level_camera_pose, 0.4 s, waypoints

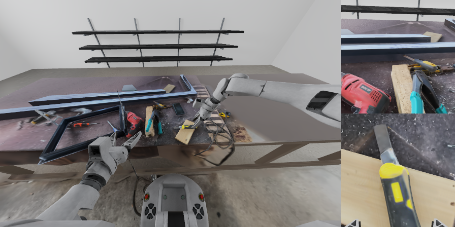R 176 561 465, -33 94 7, 22 0 98, 66. L -225 426 284, 1 36 93, 100 -4 0, 119. Base. Camera 653, 0 70 71, 100 0 0
R544640366467594507522500598066 L444606321501536593600496500119 B500500500

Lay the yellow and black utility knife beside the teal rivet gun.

R539645370466594499497500600066
